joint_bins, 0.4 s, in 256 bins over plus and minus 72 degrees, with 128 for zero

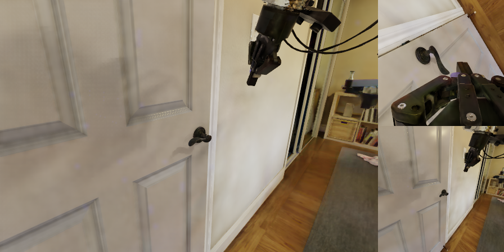R joints 3 -1 5 -121 -20 139 -30, 620 53 340, 37 -17 -91, -69 60 -40, 0. Camera 406 538 382, 63 -71 -32, -74 -67 0

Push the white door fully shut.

121 143 126 132 125 162 94 0
